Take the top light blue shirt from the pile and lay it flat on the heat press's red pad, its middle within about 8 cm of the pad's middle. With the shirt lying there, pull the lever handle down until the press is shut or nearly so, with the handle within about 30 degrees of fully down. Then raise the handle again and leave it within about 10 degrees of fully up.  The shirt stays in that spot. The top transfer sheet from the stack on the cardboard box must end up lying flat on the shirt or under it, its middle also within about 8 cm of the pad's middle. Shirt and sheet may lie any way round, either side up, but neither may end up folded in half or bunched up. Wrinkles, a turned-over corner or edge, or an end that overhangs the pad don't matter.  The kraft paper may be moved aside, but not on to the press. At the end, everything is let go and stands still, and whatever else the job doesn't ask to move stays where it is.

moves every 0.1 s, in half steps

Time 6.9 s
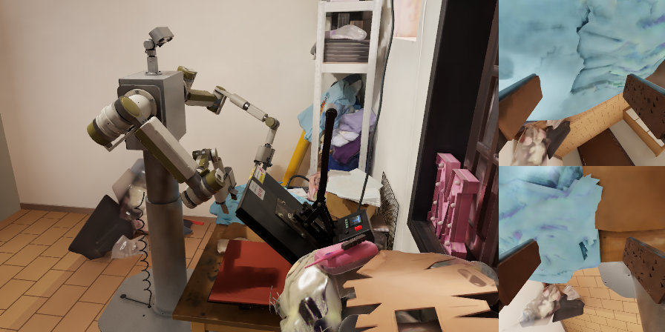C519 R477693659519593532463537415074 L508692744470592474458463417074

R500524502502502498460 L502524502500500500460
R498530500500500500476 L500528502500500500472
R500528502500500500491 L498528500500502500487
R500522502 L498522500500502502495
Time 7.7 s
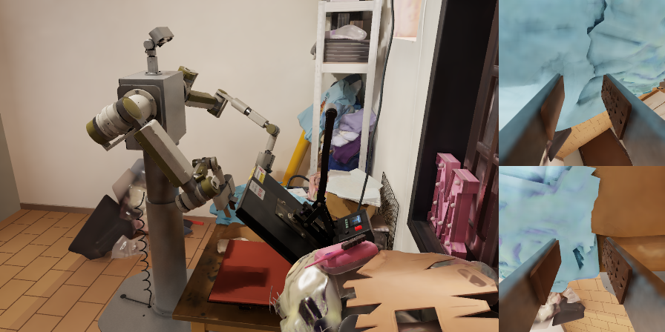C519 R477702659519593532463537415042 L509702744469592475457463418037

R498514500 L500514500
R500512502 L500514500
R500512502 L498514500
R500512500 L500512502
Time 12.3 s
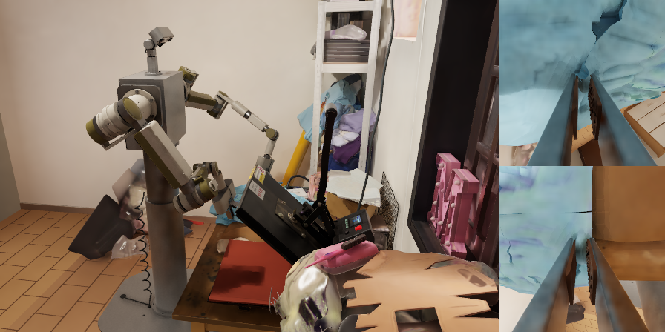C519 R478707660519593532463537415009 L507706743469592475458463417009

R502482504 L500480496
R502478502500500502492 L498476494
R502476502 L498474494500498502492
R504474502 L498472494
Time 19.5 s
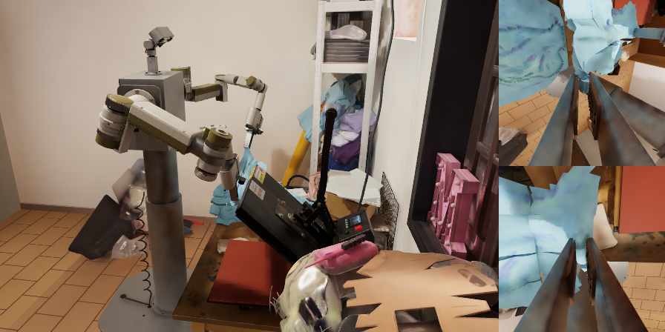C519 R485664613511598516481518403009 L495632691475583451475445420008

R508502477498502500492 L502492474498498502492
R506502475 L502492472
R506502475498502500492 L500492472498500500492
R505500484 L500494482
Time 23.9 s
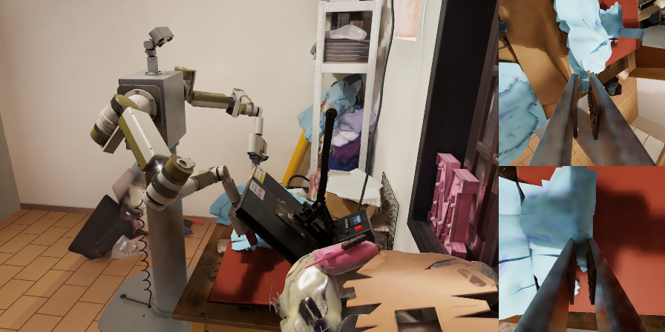C519 R506687567535593506484513402009 L505652643495582443461445426008

R506508481 L505516486
R504508480500504496492 L505516486500500496492
R506508477 L509518483
R504508476500502498493 L506520481500502498492
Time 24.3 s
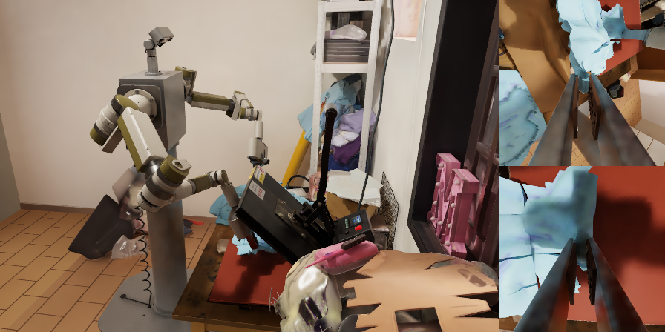C519 R507688563537593506484513402009 L507655640497582442459446426008

R506506475500502496492 L508520481500502496492
R506508475500504496493 L508520481
R502506482 L505514488
R502504482502502498493 L505514486500500498492
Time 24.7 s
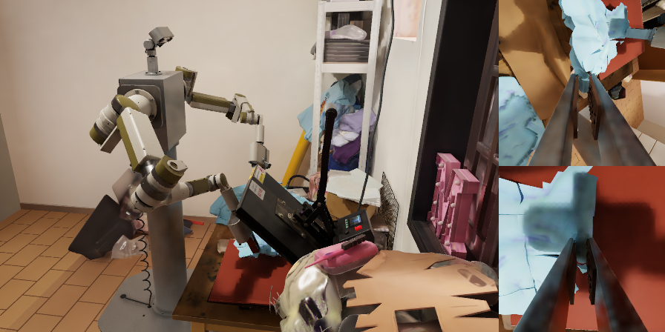C519 R508690558540592506484513402009 L509659637498582442457447427008

R502504478 L506516481
R502506472500504498492 L508518479502500498492
R502506474 L508516479
R502506474 L508516477
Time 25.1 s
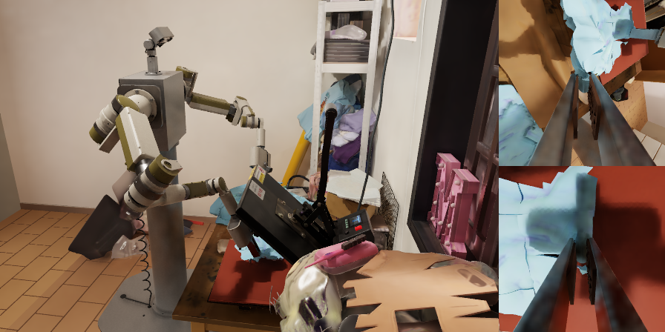C519 R508691553541591505483513402009 L511663633499582443456448426008

R502502482502502498492 L505512486500502500492
R500502482 L507512485
R500504478 L511516483502500498492
R502504476502504500493 L510518481
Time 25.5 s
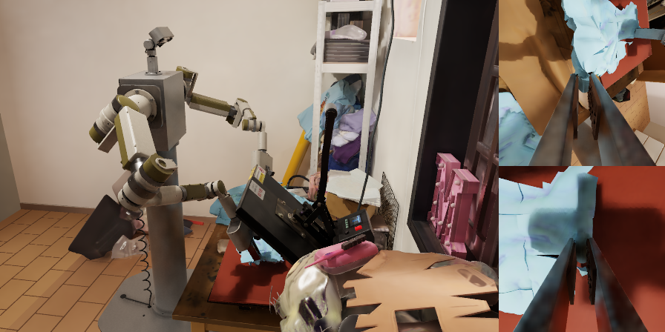C519 R509691549542591506483514402009 L513666629500583444455450426008

R502504476 L508516481
R500504476502504498493 L510518481502502500492
R500504476 L510518481
R500504476504502500492 L510516479502500500492
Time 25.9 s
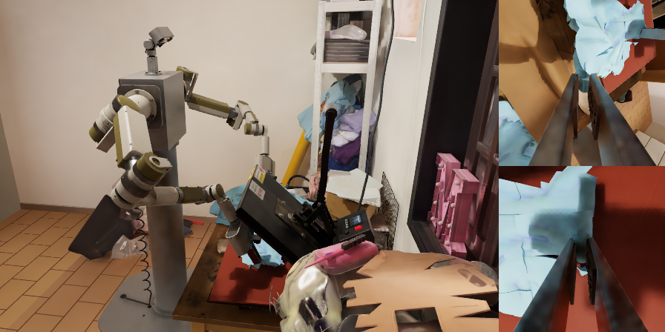C519 R509692545543590507482516403009 L516670626500583445454451426008

R502502478 L512516481
R502502476502504500493 L512516481502502500492
R500502478504504498492 L512516481504502500492
R500502476 L512516481
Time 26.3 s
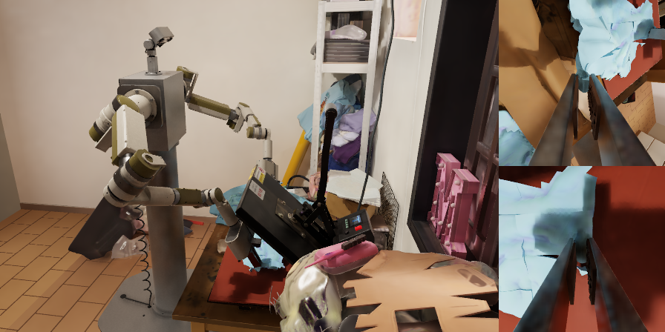C519 R509692540544589509482518403009 L519673622500584447453453425008

R500504474 L512516481502502498492
R500504482502504500492 L509514485
R501502484 L509514483
R500502480504502500492 L510516481502500500492
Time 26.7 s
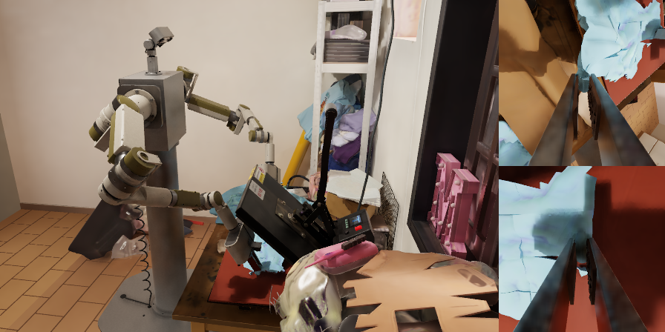C519 R509693536544589509481520404009 L522676619500585447452454425008

R500502478 L510516481504500500492
R498502476504504500492 L512516479
R498502480 L512514479502502500492
R500502478502504500492 L510514479504502500492
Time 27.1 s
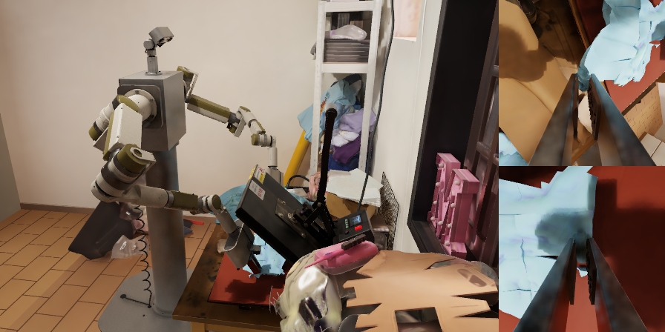C519 R509693532545589511480522404009 L525680615501586450451456424008

R500502480504504500493 L510514481
R499500486 L507510485
R499500486 L507510487502500502492
R499500486 L507510485
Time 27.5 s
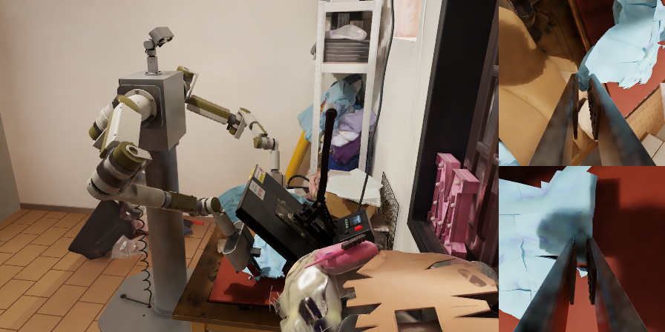C519 R509694529545589512479523405009 L527682612500587451451457424008

R499502486502502500492 L507508485502502500492
R499502488 L507510487
R499500488504502500492 L505508488
R499500490 L505506490
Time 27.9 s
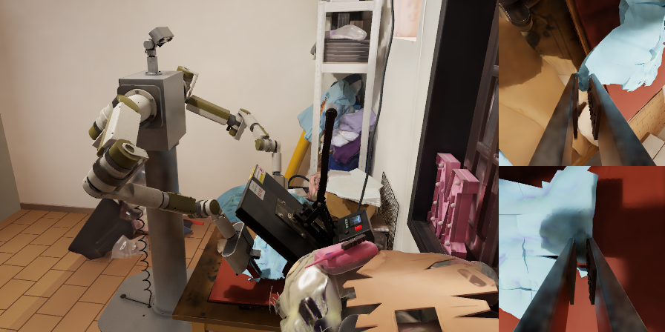C519 R509694527545588514479525405009 L528684610500588452450458424008

R499500488 L503506490502500500492
R501500492 L503506492
R501500492 L503506490
R499500494502502500493 L503506492
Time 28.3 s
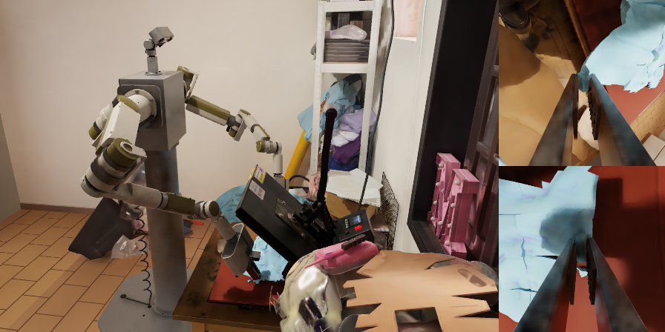C519 R509694525545588514479526406009 L529686608500588453450459424008

R499500494 L501504494502502500492
R499500494 L501504494
R500500496 L501502494
R500500496 L502502496
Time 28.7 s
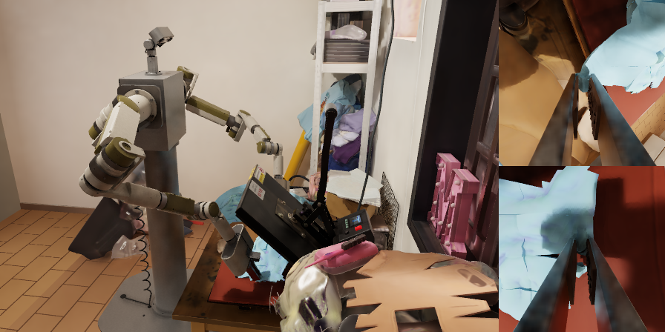C519 R509694524545588514479526406009 L530686607500589453450460424008

R500500496502502502492 L502502496
R500500496 L502504496
R502500496 L502502496
R502500496 L502502496
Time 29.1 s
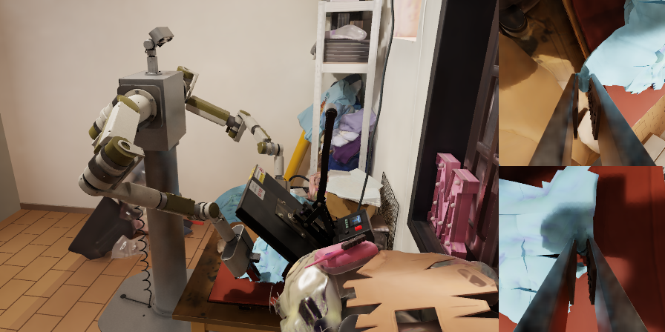C519 R508694523545588514478526406009 L531687606500589454449460424008

R500500496 L502502496
L502502496502500502492
R500500496 L500502496
R500500496502502500492 L499502494
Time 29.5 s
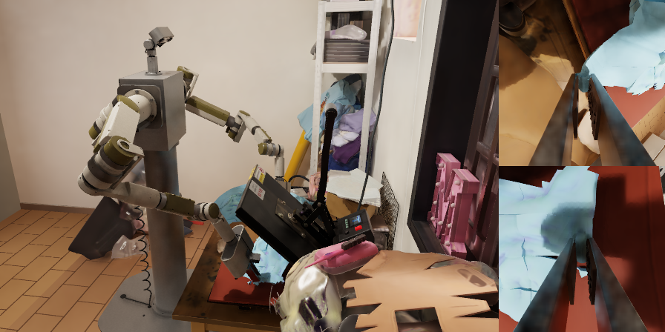C519 R508694523545588515478527406009 L531688606499589454450460423008

L502504496
R500500496 L502502496
hold
hold
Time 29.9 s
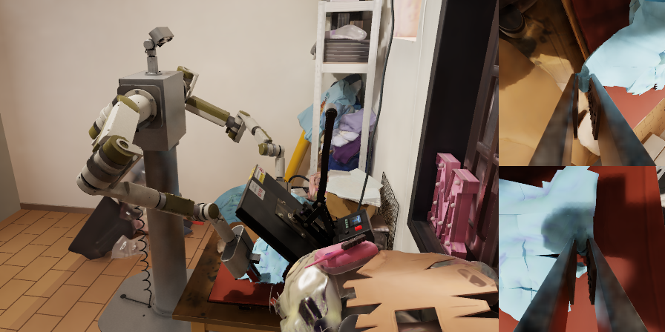C519 R508694522545588515478527406009 L531688605499589454450460423008

hold
hold
hold
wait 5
L500500500500500500514
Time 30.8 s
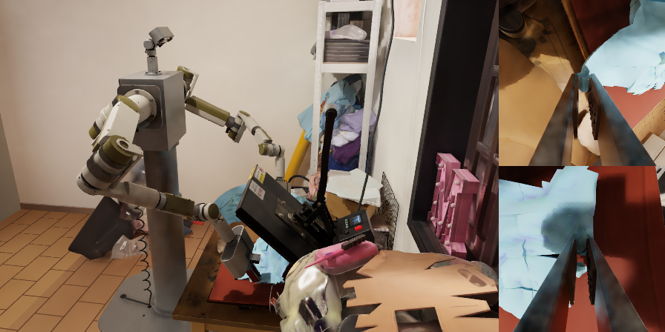C519 R508694522545588515478527406009 L531688605499589454450460423012

L502502500500500500514
L500502500500500500506
hold
hold
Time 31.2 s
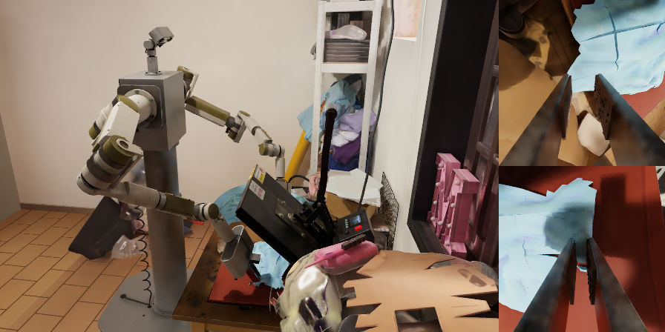C519 R508694522545588515478527406009 L531688605499589454450460423022

hold
hold
hold
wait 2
R499500492 L499492510
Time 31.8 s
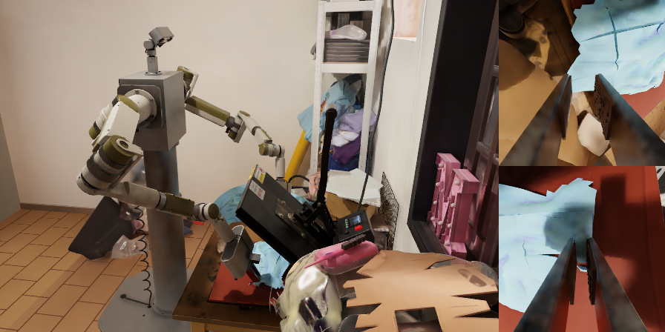C519 R508694522545588515478527406009 L531688605499589454450460423022

R498500482 L498486520
R498502478 L500486526
R498500482 L500488520
R496500482 L498488520
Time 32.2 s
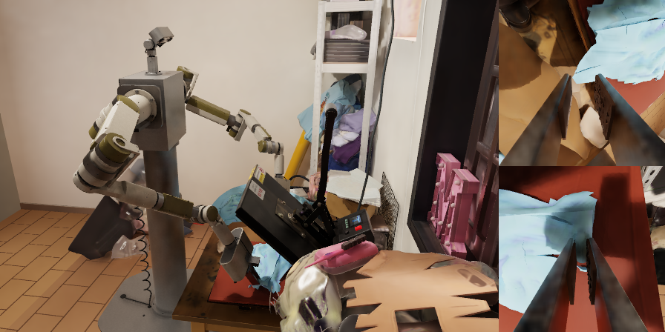C519 R508694518545588515478527406009 L530686609498589454450460423022

R496500480 L498486522
R498502480 L500486526
R498502480 L498486524
R496500482 L498486522
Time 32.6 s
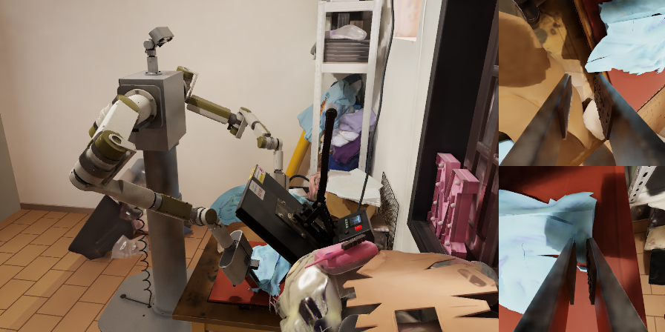C519 R507694514545588515478527406009 L529683614499589454450460423022

R497500484 L500488520
R499500486 L499490516
R499500486 L499490514
R499500488 L499492514
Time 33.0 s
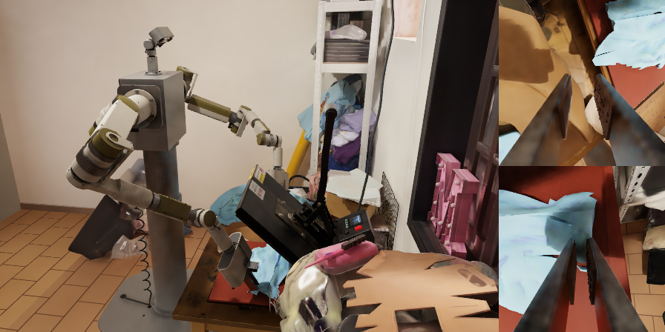C519 R507694512545588515478527406009 L529680617499589454450460423022

R499500490 L499492514
R499502490 L499492512
R497502490 L499494510
R497500492 L499496510
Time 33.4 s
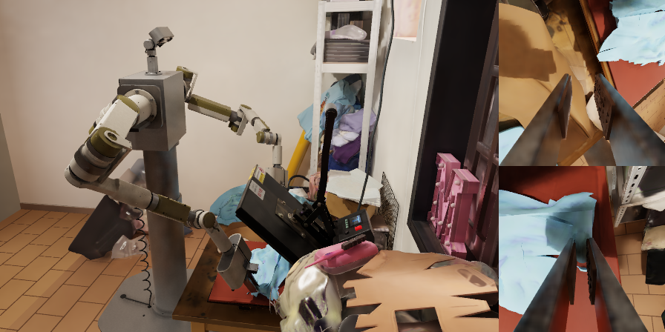C519 R507694510545588515478527406009 L528679620499589454450460423022

R499500494 L499496508
R499500494 L499494506
R499500494 L501494506
R499500494 L501496506
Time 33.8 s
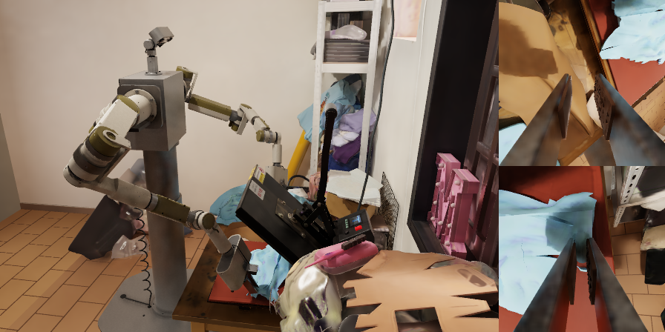C519 R506694508545588515478527406009 L528678621499589454450460423022

R500500496 L499498506
R500500496 L499498506
R500500496 L501498506
R500500496 L500496504
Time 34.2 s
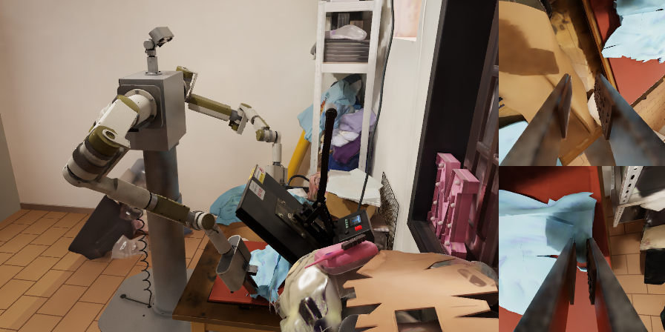C519 R506695508545588515478527406009 L528677622499589454450460423022

R500500496 L498496504
L500498504
R500500496 L500498504
L500498504
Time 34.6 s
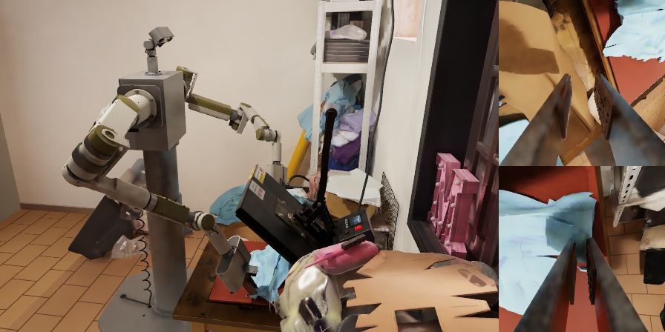C519 R506695507545588515478527406009 L528677623499589454450460423022

R500500496 L498498504
R500500496 L498498504
R500500496 L500496504
L500496504
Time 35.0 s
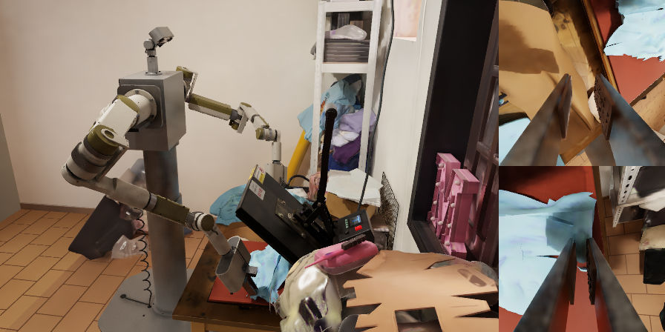C519 R506695506545588515478527406009 L528676624499589454450460423022

R500500498
hold
hold
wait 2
R500500500500500500515
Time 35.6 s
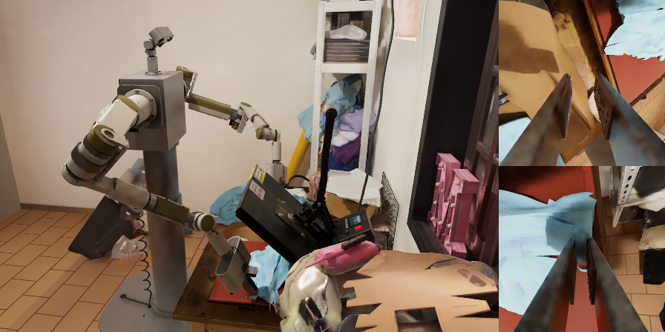C519 R506695506545588515478527406012 L528676624499589454450460423022

R500500500500500500515
R500500500500500500506
hold
hold
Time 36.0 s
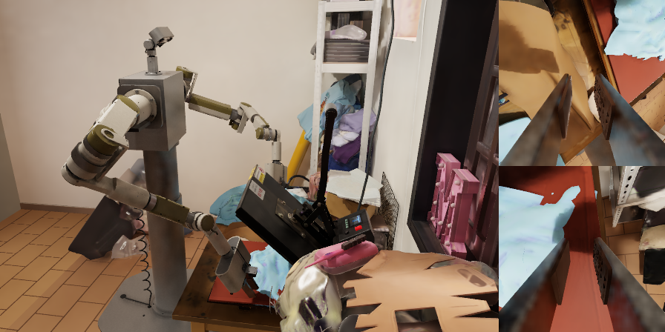C519 R506695506545588515478527406023 L528676624499589454450460423022

hold
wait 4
R495494490500500500537
R493486483500500500537
R492484479500502500517
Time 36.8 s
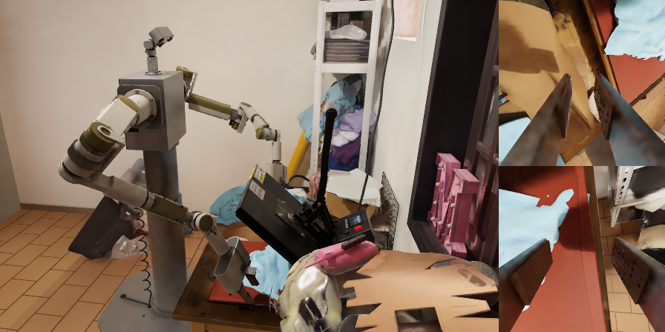C519 R505693503545588515477527406060 L528676624499589454450460423022

R494482476
R492482477
R494486480
R495486482
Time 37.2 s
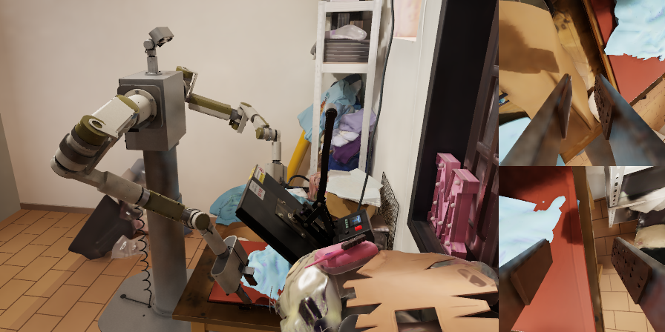C519 R503690499545588514477527406060 L528676624499589454450460423022

R492484481
R492484477
R494484476
R494482478
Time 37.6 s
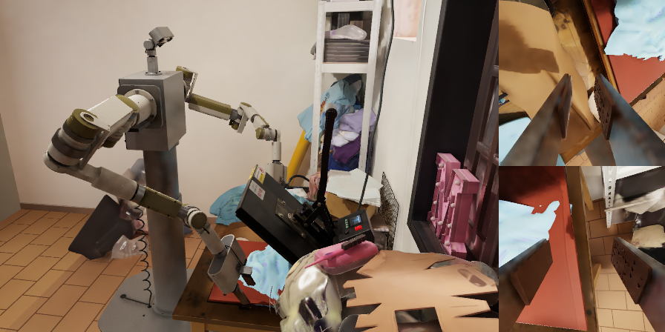C519 R502686494545588515477527406060 L528676624499589454450460423022

R495486482
R497494490
hold
hold
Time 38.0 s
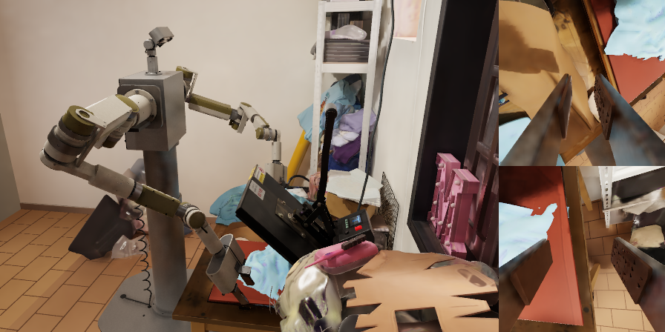C519 R501685493545588514477527407060 L528676624499589454450460423022

hold
R498500496
R495502490502506502500
R492506481505516508500
R488510473507524511500
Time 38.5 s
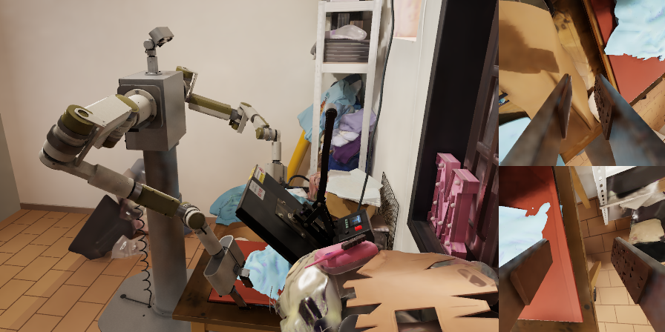C519 R500686490542590513469528409060 L528676624499589454450460423022

R483512467509530513500
R477514460511536515500
R474514456513542517500
R468516451514550521500
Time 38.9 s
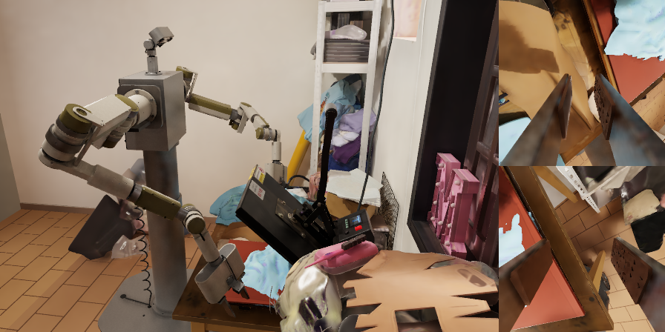C519 R494689481534593510440530426060 L528676624499589454450460423022

R462514451516554523500
R458510453518558525500
R454508458518564525500
R453504464518568527500
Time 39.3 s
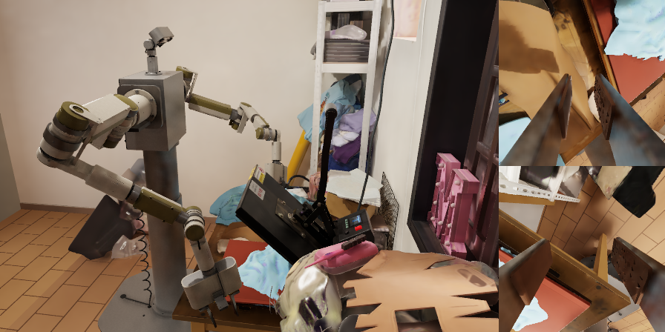C519 R484692472520597511409522466060 L528676624499589454450460423022

R451502470520570528500
R452496478522574528500
R451490486525576530500
R453482494527576532500
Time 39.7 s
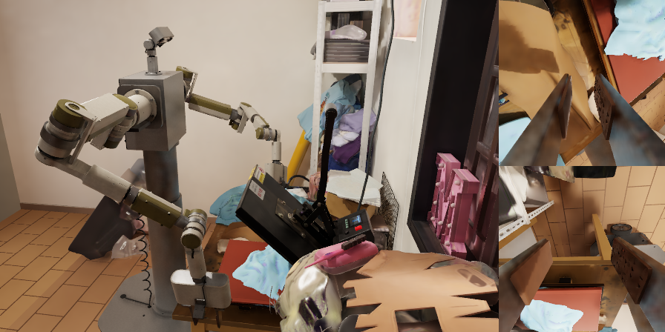C519 R473691468505598521403500524060 L528676624499589454450460423022

R460474503527576532500
R467468511527576534500
R473460518529574534500
R480450522531574536500
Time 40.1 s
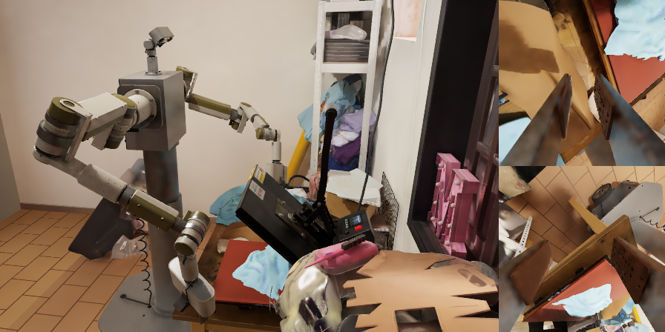C519 R465683472498591541436467570060 L528676624499589454450460423022

R488442525533570537500
R496434528533566535500
R505428530535562535500
R508420527537558535500
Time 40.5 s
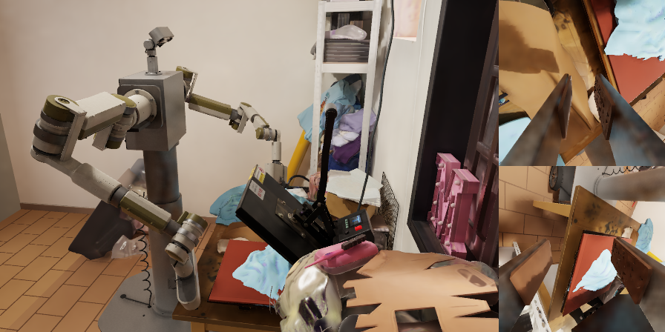C519 R464668478500576565488436576060 L528676624499589454450460423022

R514416523535552535500
R518410519537548535500
R519406514539544533500
R519404510539538529500
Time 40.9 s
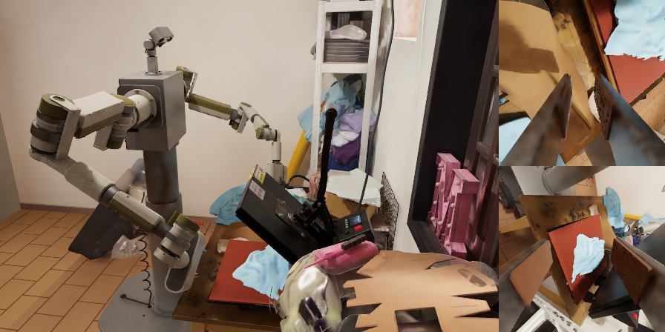C519 R467648483508556583531420551060 L528676624499589454450460423022

R518402504536532527500
R518406500534528527500
R516408497534524523500
R511412493534520519500
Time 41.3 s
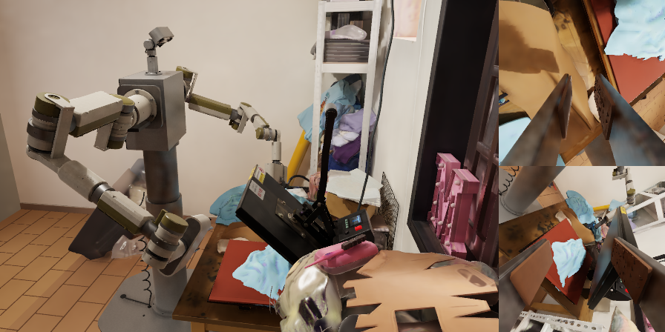C519 R470628483517534592555419520060 L528676624499589454450460423022

R507418489530516518500
R505424488527512516500
R503430488525508514500
R501442490521506512500
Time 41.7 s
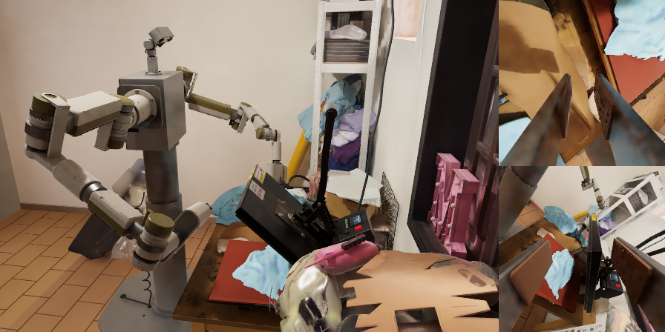C519 R471612481521518596565424499060 L528676624499589454450460423022

R501452490517504509500
R499462492513504507500
R499472492508502505500
R498486496
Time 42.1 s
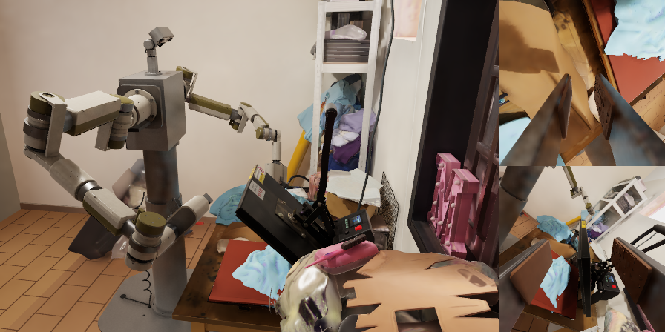C519 R471605479523511597569428492060 L528676624499589454450460423022

R500494498
R500498500
hold
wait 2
R506500501
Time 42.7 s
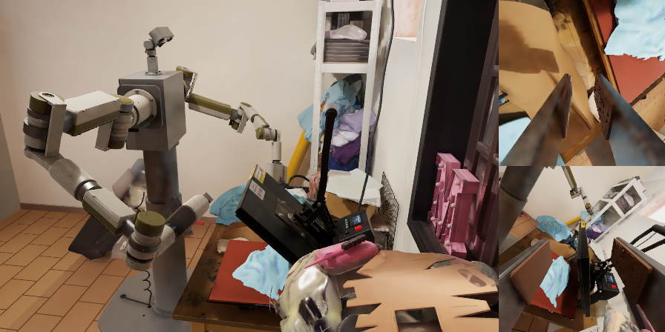C519 R471604479523511597569428491060 L528676624499589454450460423022

R524500504500500504500
R549498508501498510500
R573494514499496514500
R592488520498496518500
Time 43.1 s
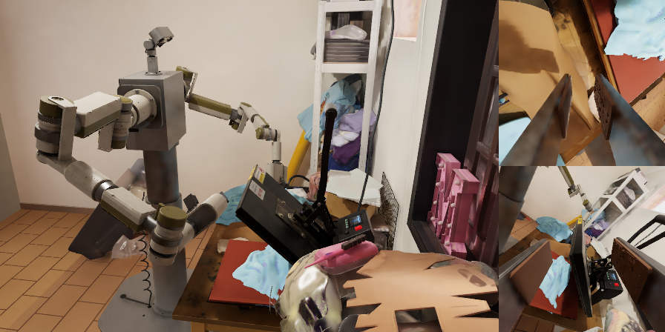C519 R482603480521513597576435492060 L528676624499589454450460423022

R611476529496496520500
R626464538494498523500
R632450547492498523500
R635434555492498523500
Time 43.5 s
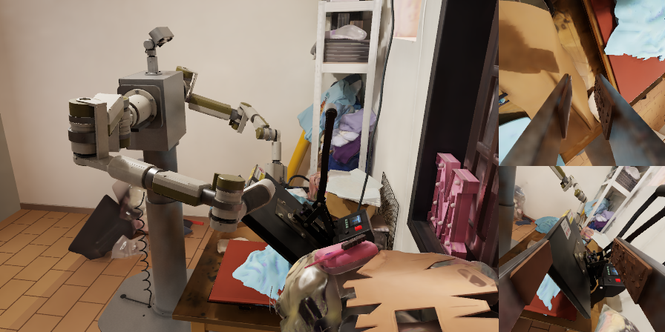C519 R509595488517521596587450495060 L528676624499589454450460423022

R638418565490502523500
R637402573488504523500
R623392578488506521500
R611386583487508517500
